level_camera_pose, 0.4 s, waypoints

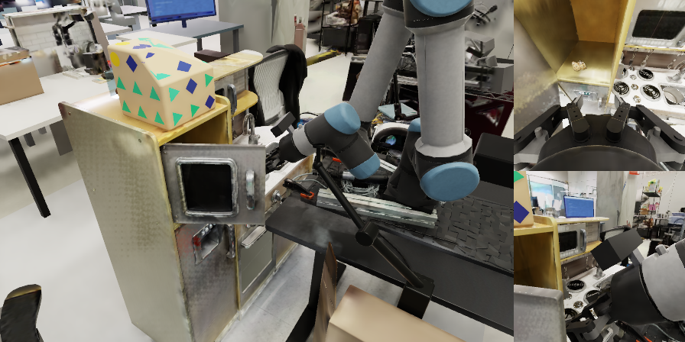R 8 507 808, -68 66 32, 42 -1 91, 65. Camera 869, 0 54 84, 100 0 0
R502627452432566532542499591065

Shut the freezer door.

R508623449439575526539500592000
